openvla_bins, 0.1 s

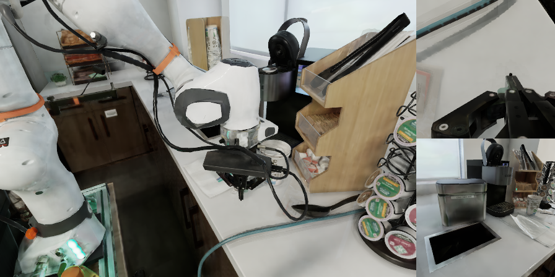R 90 149 591, 10 86 50, -94 -8 32, 2. Camera 482, -8 -87 -49

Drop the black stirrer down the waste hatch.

127 128 128 128 128 128 0
